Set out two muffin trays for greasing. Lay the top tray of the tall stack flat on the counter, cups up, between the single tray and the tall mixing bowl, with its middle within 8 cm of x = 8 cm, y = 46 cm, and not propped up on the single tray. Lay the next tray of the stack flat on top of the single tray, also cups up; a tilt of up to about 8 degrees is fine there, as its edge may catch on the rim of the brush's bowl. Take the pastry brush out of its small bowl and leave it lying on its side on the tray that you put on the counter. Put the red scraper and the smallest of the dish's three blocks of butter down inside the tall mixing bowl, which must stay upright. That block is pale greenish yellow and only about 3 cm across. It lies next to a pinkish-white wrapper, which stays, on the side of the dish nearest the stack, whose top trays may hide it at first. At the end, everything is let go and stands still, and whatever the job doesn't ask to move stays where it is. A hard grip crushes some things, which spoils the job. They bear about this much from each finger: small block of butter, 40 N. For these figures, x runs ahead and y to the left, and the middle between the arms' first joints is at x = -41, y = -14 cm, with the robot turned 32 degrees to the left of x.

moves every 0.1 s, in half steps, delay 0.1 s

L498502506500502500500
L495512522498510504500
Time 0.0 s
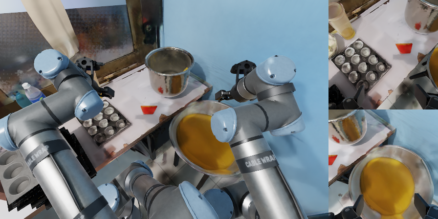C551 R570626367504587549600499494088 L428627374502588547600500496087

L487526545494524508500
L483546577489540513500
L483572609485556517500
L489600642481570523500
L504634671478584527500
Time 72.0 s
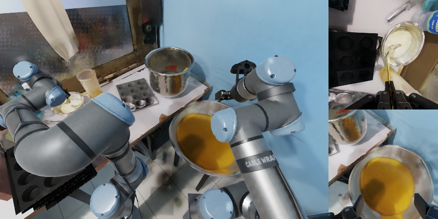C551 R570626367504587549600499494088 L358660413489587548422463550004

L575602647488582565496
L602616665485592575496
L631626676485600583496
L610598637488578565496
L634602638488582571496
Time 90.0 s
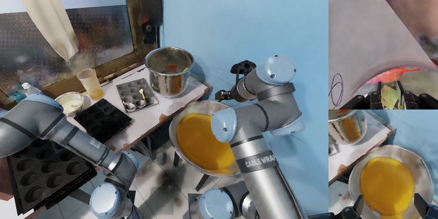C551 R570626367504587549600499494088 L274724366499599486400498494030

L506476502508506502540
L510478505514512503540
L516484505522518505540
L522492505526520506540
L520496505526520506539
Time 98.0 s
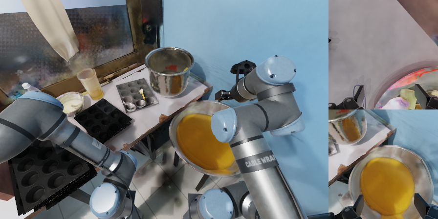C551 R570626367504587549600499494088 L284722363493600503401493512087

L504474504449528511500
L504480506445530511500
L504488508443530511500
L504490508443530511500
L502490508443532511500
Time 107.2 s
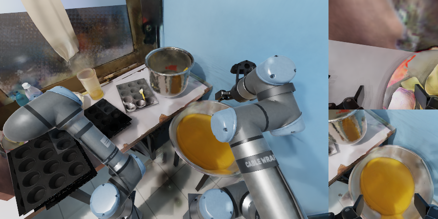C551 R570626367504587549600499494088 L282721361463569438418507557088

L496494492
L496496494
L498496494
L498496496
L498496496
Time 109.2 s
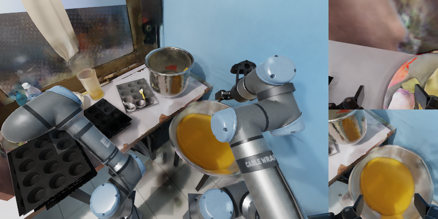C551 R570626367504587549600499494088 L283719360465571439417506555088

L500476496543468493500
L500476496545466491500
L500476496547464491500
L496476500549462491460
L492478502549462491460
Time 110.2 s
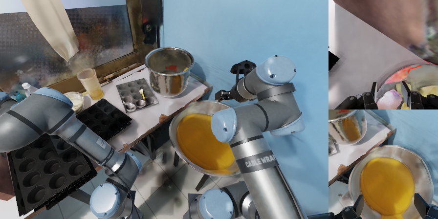C551 R570626367504587549600499494088 L281714361487594467403496525047

L483496509514488497500
L484500507512490497500
L486502505512490497500
L486504505512492497500
L488504505512492497500
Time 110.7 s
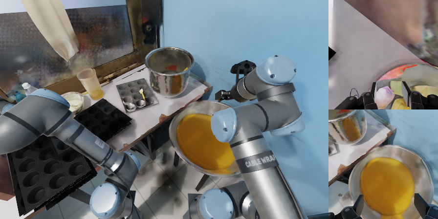C551 R570626367504587549600499494088 L278713362490596474402495519048

L488504505510492497500
L490504505508492498500
L490504505508492498500
L490504503508494498500
L490504503508494498500
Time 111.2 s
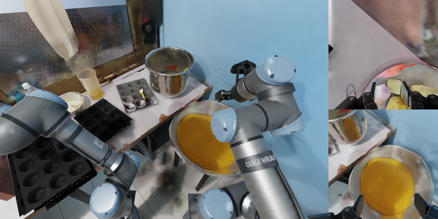C551 R570626367504587549600499494088 L277713363492597479401495515048

L492504504506494498500
L492504504506496498500
L494502504504496498500
L494504502506496498500
L492504502506496498500
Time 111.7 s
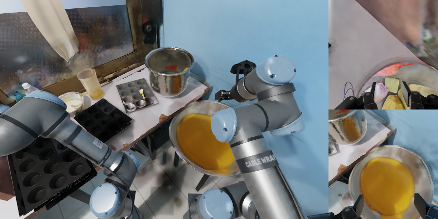C551 R570626367504587549600499494088 L275712363493598482401495512048

L492504502506496498500
L492504504506494498500
L492502504506494498500
L492502504506496498500
L494504502
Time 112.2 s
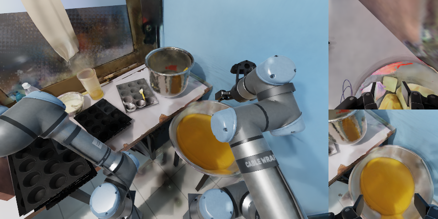C551 R570626367504587549600499494088 L274712364494599485401495509048

L496504502
L498504500
L498504500
L498504500
hold
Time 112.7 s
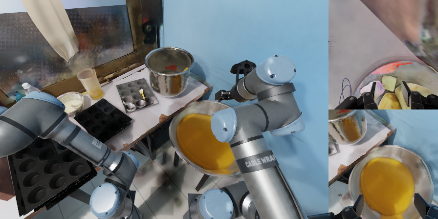C551 R570626367504587549600499494088 L274713364495599487400496509048

hold
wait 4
L500508498498500500494
L498514498498502500494
L498520496498502500494
L496524496
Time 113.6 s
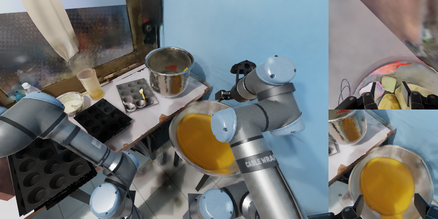C551 R570626367504587549600499494088 L274714364495599487400496509046

L498524496498504498500
L498524496
L498524496
L498522496
L498518498
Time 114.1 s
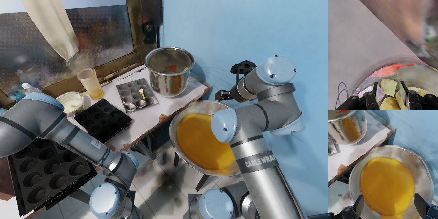C551 R570626367504587549600499494088 L273717364495599486401497510042

L498518498
L500516498
L500516496
L500514496
L500514496
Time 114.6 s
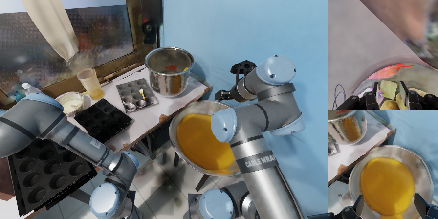C551 R570626367504587549600499494088 L273719363495599486401497511042

L500512498
L502512498
L502510498
L502510498
L502510498
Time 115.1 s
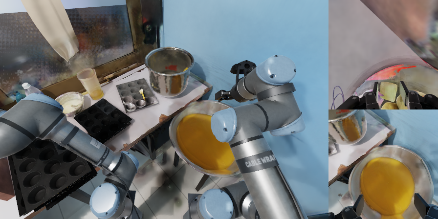C551 R570626367504587549600499494088 L273721363495599486401497511042

L500510498
L500510498
L500510498
L502510498
L502510498
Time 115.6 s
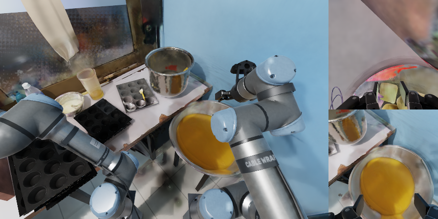C551 R570626367504587549600499494088 L273722363495599486401497511042

L502508498
L502508498
L502506498
L502506498
L502504498
L502504498
L502504498
L502504500
L504504500
L504504498
L504506496
L504506496
L504508496
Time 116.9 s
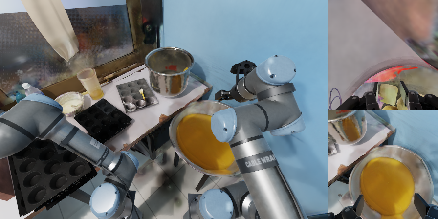C551 R570626367504587549600499494088 L272723363495599486401497510042

L504508496
L504506498
L502504498
L502504498500500500484
L502502498500500500484
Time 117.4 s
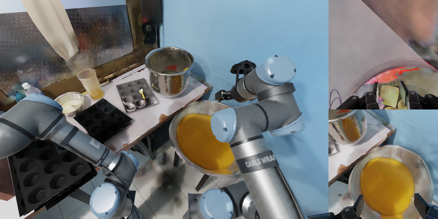C551 R570626367504587549600499494088 L273724362495599486401497511042

L502502500500500500484
hold
L502496500500500500495
L502496500
L502496500
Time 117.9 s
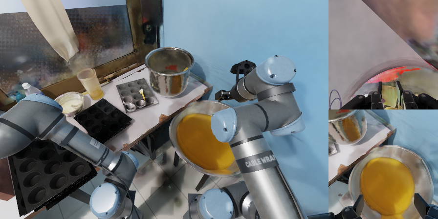C551 R570626367504587549600499494088 L273724362495599486401497511028

L502496500
L502496500
L502496500
L502496500
L502496500
L502496500
L502496500
L502496500
L502496500
L502496500
L500496500
L500496500
L500496500
L500496500
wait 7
L498484498498500502473
L498468494496500502473
L500434498496500502473
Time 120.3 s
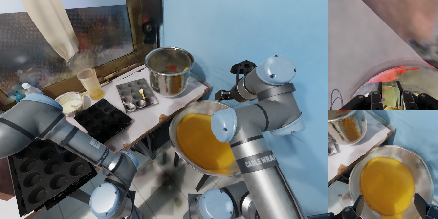C551 R570626367504587549600499494088 L273723362495599486401497511028

L504408504
L521376517498506500490
L538354526500514498490
L564346536502524496490
L586344543502534494490
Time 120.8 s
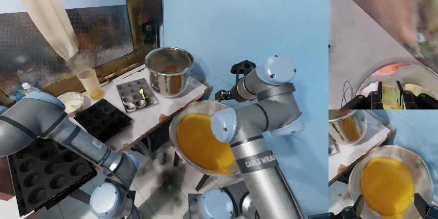C551 R570626367504587549600499494088 L275708363494599485401496513028

L574382535502528494490
L584386537502534492490
L592386538502536492490
L604376542503540490490
L613366545505544490490
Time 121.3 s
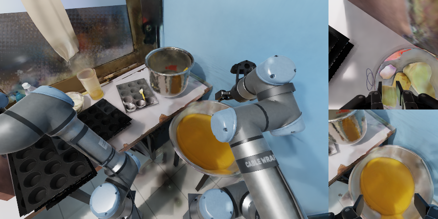C551 R570626367504587549600499494088 L286688369495599487404499529028

L590396536502534492490
L590394536502536492490
L590390538502536492490
L584398535502534492490
L578406533502532492490
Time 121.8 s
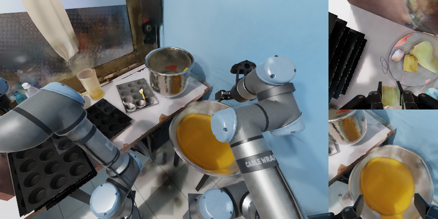C551 R570626367504587549600499494088 L300671375497599489412502547028

L557432524502522494490
L537458514502514496490
L522476507502508498490
L512490505
L506496502
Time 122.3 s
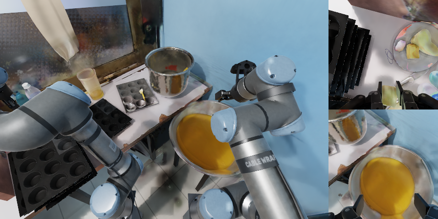C551 R570626367504587549600499494088 L308661378498600491418504556028

hold
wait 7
L503498512
L521494547502506502490
L550488599504514502490
L588480662506522504490
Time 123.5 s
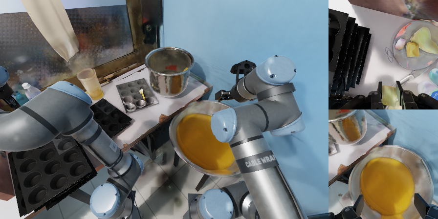C551 R570626367504587549600499494088 L310661380498600491418504558028

L636474725510532507490
L620478692508528504490
L666472729512534507490
L630478670510526505490
L687472712512534505490
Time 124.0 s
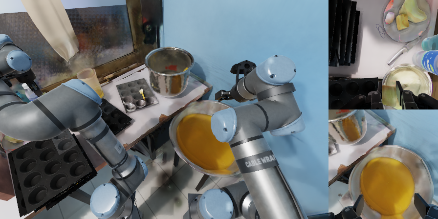C551 R570626367504587549600499494088 L324658405495600495426500567028

L648478663510526503490
L720470708512534503490
L677478659510526503490
L756470696514536503490
L705476649510528501490
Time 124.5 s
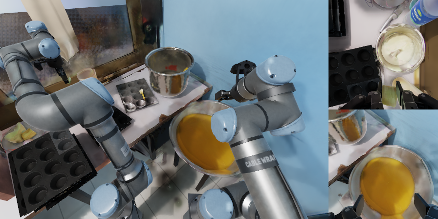C551 R570626367504587549600499494088 L353653436492600502439494579028

L788468676514538501490
L728476632512530499490
L811468649514540499490
L744476609512530499490
L684482577508522498490
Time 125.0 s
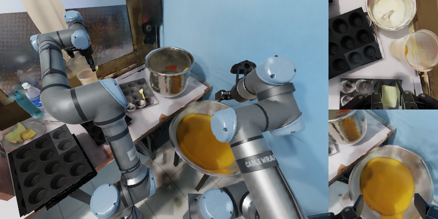C551 R570626367504587549600499494088 L391649459493599510454488588028

L753476584510530497490
L699482562508522498490
L796474570512534497490
L737480551510526497490
L808472547512534495490
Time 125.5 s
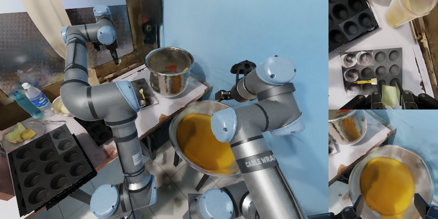C551 R570626367504587549600499494088 L426646471496599516466484593028

L739478531508526495490
L791474520510532493490
L722482510506524494490
L757480498508528495490
L765478486508528495490
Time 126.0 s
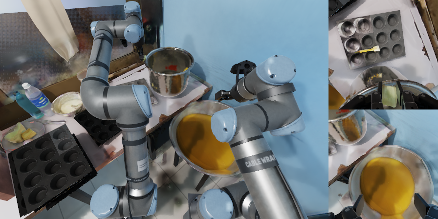C551 R570626367504587549600499494088 L462642476501598521479480596028

L711484485506522494490
L696484480506520494490
L649488481504516496490
L603492486502510496490
L565494492502508498490
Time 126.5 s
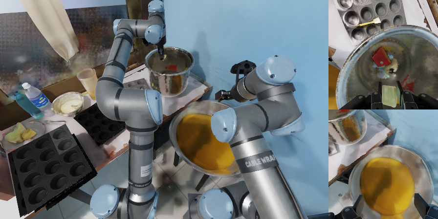C551 R570626367504587549600499494088 L497639474507597524491477597028

L534498496
L516500497
L508500500
L504500500
hold
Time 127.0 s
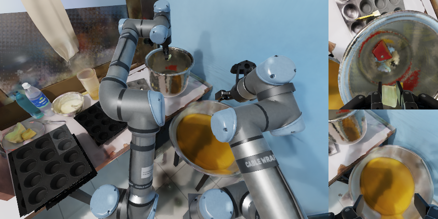C551 R570626367504587549600499494088 L503639473508597524493476597028

hold
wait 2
L502536506492498502490
L511624513476500507490
L521742513451500511490
L519726511455500511490
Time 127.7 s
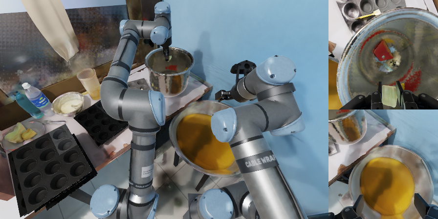C551 R570626367504587549600499494088 L503641473508597523494478597028

L524812497439502516490
L517742491451502513490
L518798471441502516490
L514726473453502511490
L513750457449502513490
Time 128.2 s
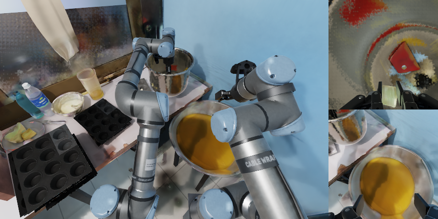C551 R570626367504587549600499494088 L507684474501600494495507600028

L509716454455502511490
L506662462467502510490
L504606472478500507490
L501558484488500505490
L500528492494500504490
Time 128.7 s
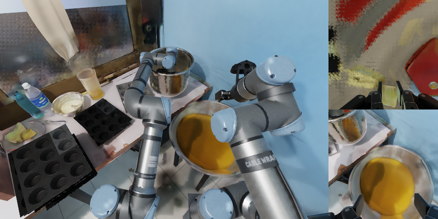C551 R570626367504587549600499494088 L508713469495596474495526596028

L498512496
L498506498
hold
hold
hold
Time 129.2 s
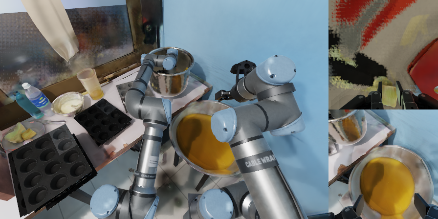C551 R570626367504587549600499494088 L508715468494596472495528596028

hold
hold
L500498500500500498519
L500498500500500498519
L500498500500500498519
L500496500500500498519
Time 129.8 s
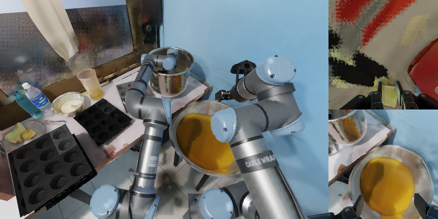C551 R570626367504587549600499494088 L508716468494596471495528596029

L500494502500500500516
hold
hold
hold
L500506498
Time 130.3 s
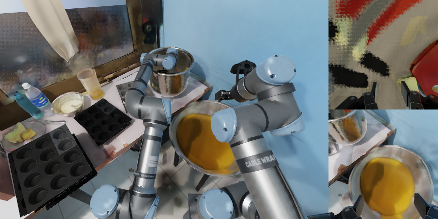C551 R570626367504587549600499494088 L508714468495596472495528596046

L500508498
L500506498
L500504498
L500504498
hold
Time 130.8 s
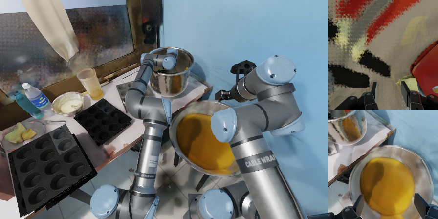C551 R570626367504587549600499494088 L508715468494596471495528596046

L498480504506500498500
L495458510510500499500
L491416519518500497500
L486380529524500495500
L482354535530502494500
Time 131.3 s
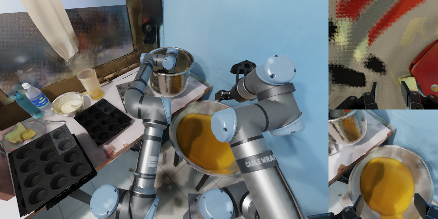C551 R570626367504587549600499494088 L508712468495597474495525597046

L480336539532502494500
L480324537535502492500
L484360527528500494500
L485358523528500494500
L485352515531500492500
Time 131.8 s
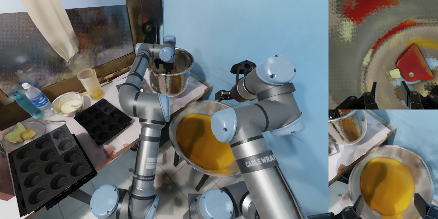C551 R570626367504587549600499494088 L506690474498599490496510599046

L485338509533500492500
L484324501535500490500
L488360497527500492500
L488356493529500492500
L489356489529500490500
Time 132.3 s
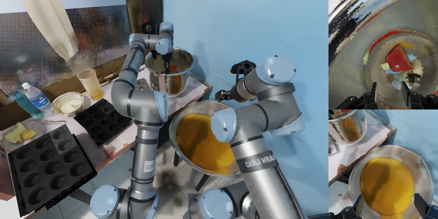C551 R570626367504587549600499494088 L504669475502600505496495600046

L489346487531500490500
L491358487529500490500
L491372489525500491500
L493408492518500495500
L494440496512500497500
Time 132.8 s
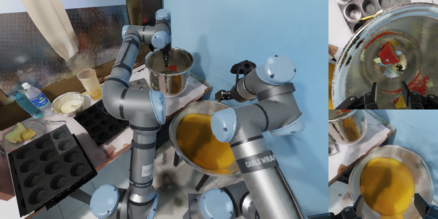C551 R570626367504587549600499494088 L502649473506598519496481598046

L496464498506500498500
L498478498
L498486498
L498488498
L498488500
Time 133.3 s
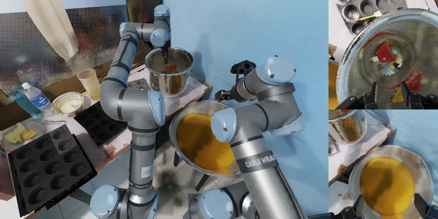C551 R570626367504587549600499494088 L502644473507597522495478598046

L498492500
L500494500
hold
hold
hold
